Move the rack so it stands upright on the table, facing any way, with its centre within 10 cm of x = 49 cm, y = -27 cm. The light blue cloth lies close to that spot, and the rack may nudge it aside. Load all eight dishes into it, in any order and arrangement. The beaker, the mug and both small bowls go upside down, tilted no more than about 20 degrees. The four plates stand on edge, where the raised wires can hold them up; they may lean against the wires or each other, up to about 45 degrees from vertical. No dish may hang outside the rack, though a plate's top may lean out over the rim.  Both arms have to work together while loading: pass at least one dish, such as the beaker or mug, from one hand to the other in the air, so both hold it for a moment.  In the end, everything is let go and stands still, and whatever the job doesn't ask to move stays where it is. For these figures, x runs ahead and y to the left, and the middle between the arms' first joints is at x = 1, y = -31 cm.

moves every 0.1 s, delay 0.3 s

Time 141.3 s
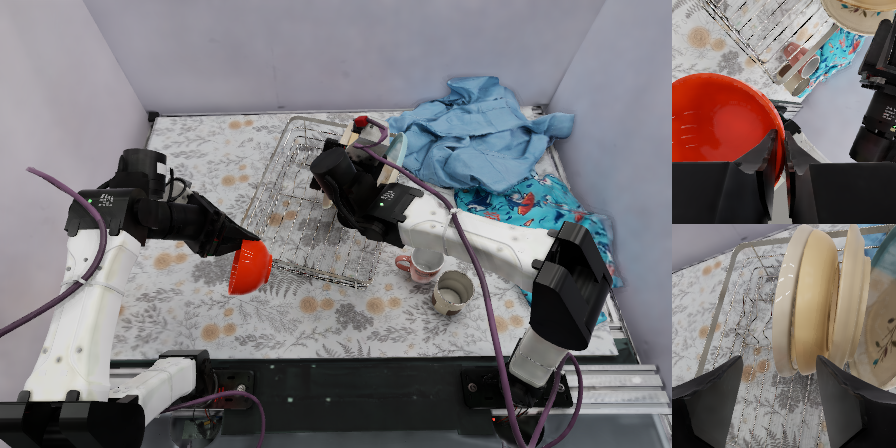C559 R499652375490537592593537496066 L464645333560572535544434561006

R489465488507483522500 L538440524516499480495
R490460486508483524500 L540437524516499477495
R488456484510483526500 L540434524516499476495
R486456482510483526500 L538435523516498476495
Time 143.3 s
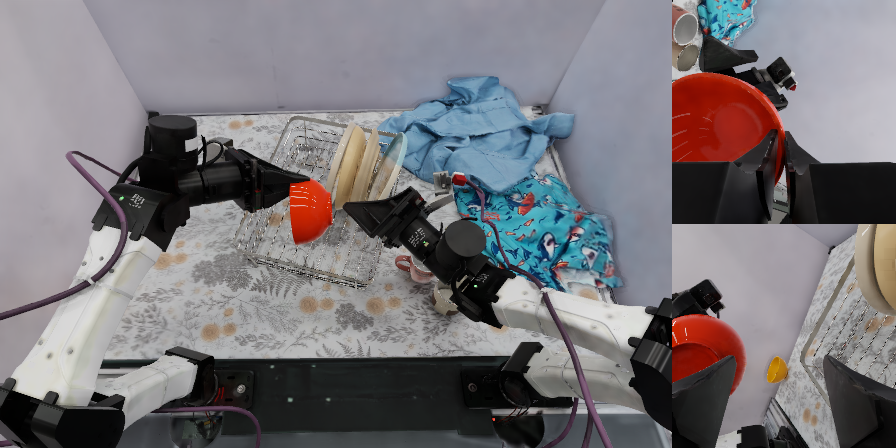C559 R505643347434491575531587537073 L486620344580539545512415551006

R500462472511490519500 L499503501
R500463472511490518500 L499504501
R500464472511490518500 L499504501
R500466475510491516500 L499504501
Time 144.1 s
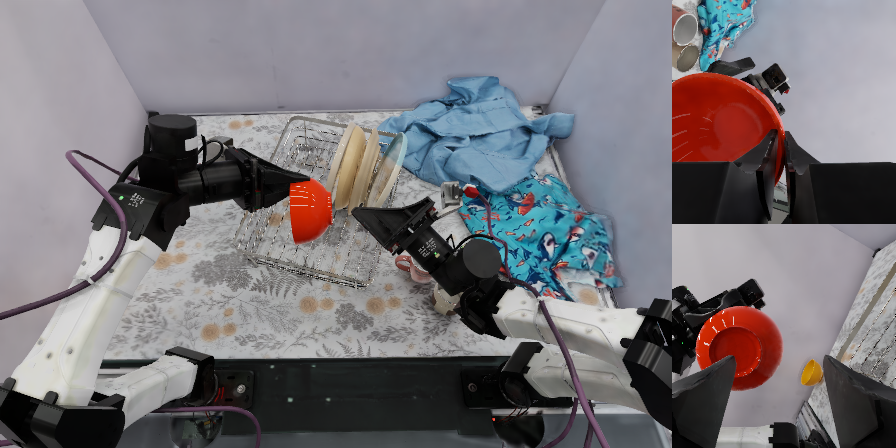C559 R507637341433474570511589544073 L486621344580539545513415551006

R497477483508493508500
R498479485507494507500
R500482488506496506500
R501486493504498505500
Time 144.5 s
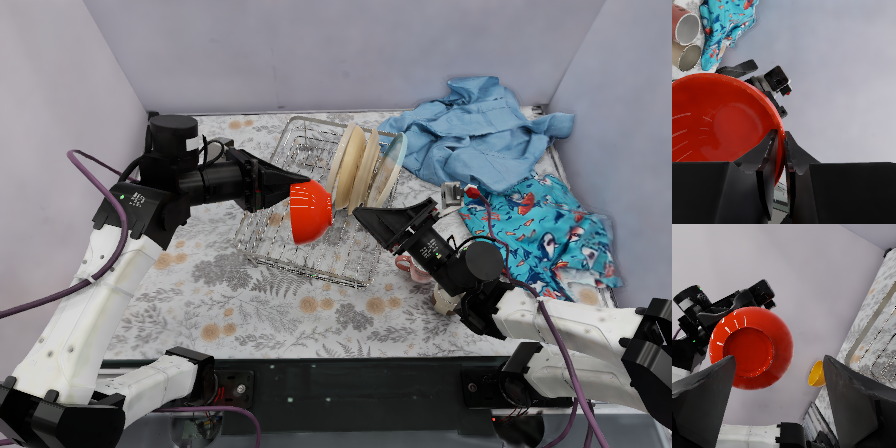C559 R506635340432471568507589545073 L486621344580540544513415551006

R502490496503499504500
R502493498
R502497500
hold
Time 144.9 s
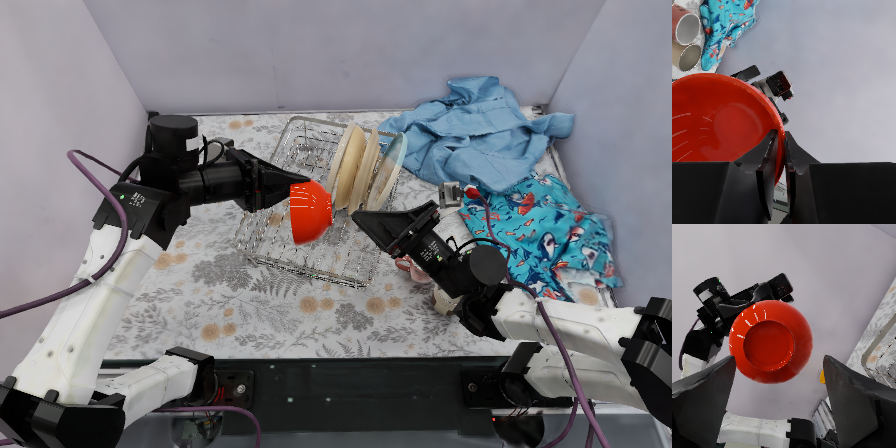C559 R506631336431465563501587549073 L486621344580540544513415551006

R501502502
R500502502
R500502502
hold
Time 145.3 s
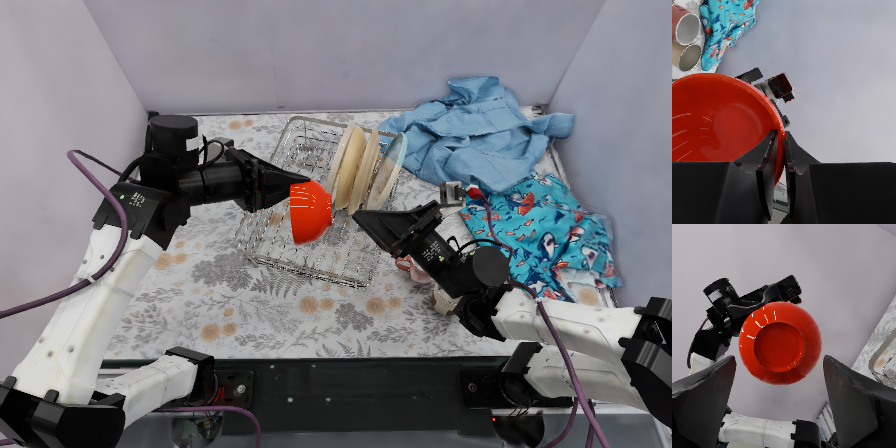C559 R506630336431463562499586550073 L486621344580540544513415551006

R500501501
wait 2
R500501502
hold
R491500502
R483498502499500498500
R482497503
R481492503
R485490504
R485493504
R487492503502502501500
R491489503503502501500
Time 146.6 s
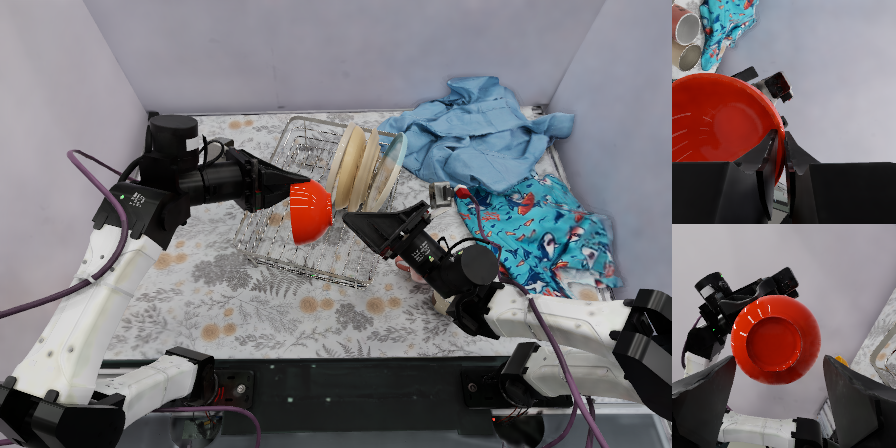C559 R501631336429466562500588548073 L486621344580540544513415551006

R492487503504502502500
R492486502504502502500
R490487502504502502500
R491487501504501502500
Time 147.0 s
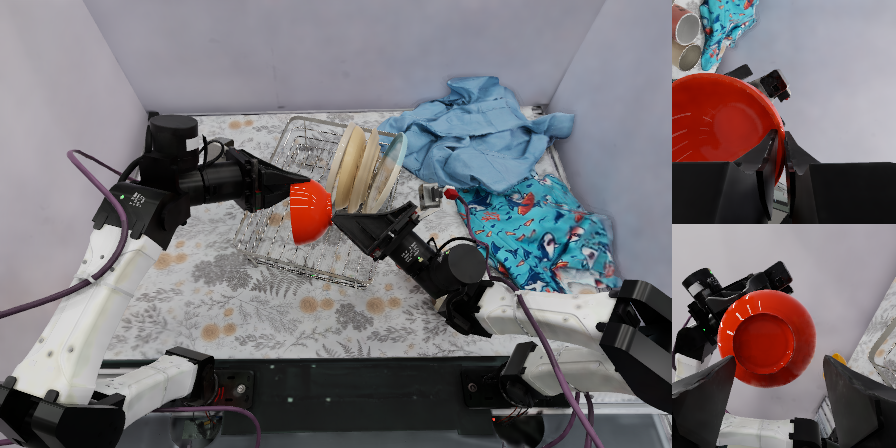C559 R498633336429468563501589546073 L486621344580540544513415551006

R494487502504502502500
R496487502504502502500
R496487502504501502500
R496487502504501502500
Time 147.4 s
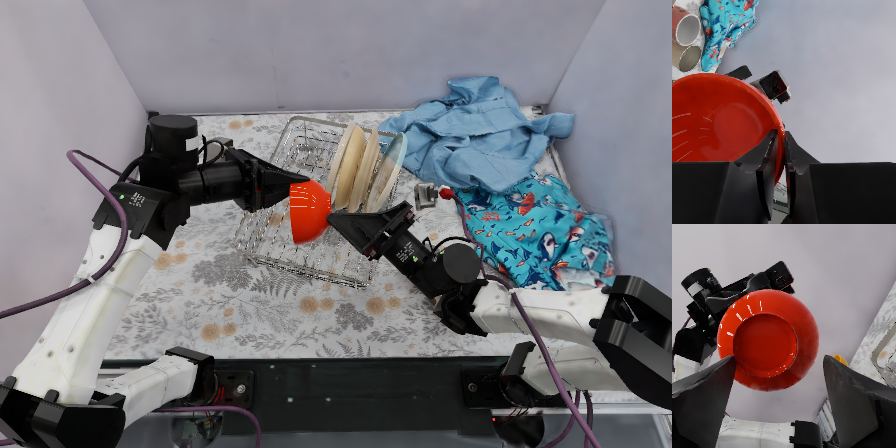C559 R496633336429468563501589547073 L485621344580540545513415551006

R496487501504501502464
R496488501504501501464
R498494500502501500473 L502500498
R499498501501500499485 L503501496
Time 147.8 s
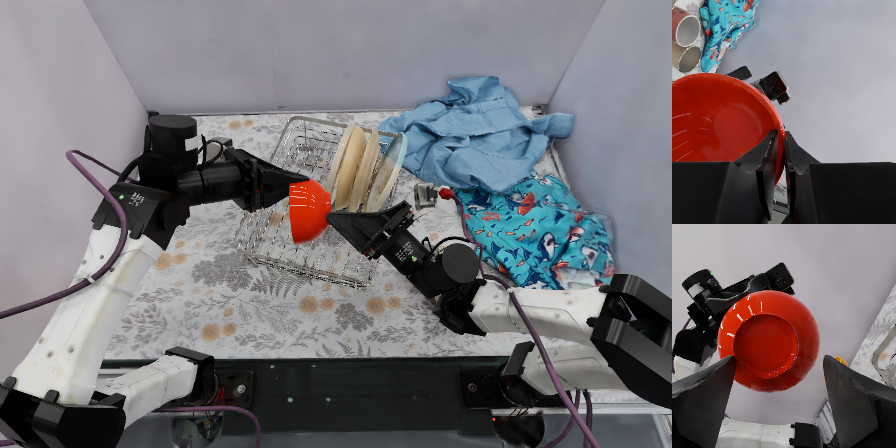C559 R495631336430466563500588548064 L485621345580540546513415551006

R498499500501500499485 L503502496
R498499500500500499485 L503502496
L503502496
L503502496
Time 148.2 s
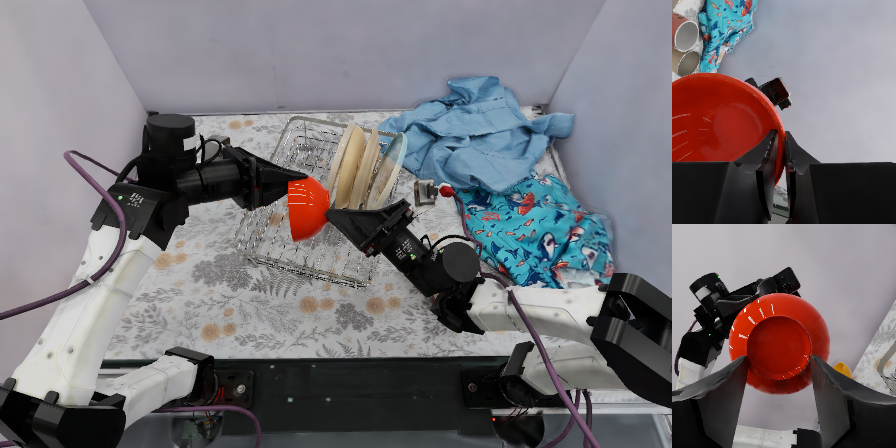C559 R495629337431464563500587550052 L485621345579539547512414550006

L503502496
L503502496
L503502496
L503503496
L503503496
L503502496
L503503496
L503503496
L503503496
L503503496
L503503496
R498500500500499499523 L503503496
R498500500500499499523 L503503496
R498500500500499500520 L503503496
R500505499 L500503500
R500507499 L499503502
